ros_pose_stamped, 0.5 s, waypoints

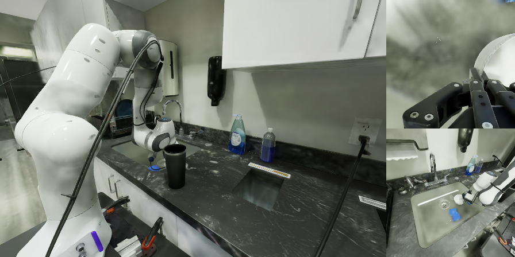R 509 116 -95, 23 12 -97, 81 53 25, 6. Camera -101 -460 400, 79 54 -27, 56 -83 -1
pose: {position: {x: 0.5090, y: 0.1163, z: -0.0949}, orientation: {x: 0.474, y: 0.871, z: 0.106, w: 0.073}}
gripper: {position: 0.0059}

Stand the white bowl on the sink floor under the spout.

pose: {position: {x: 0.6006, y: 0.3020, z: -0.0727}, orientation: {x: 0.472, y: 0.869, z: 0.135, w: 0.066}}
gripper: {position: 0.0002}
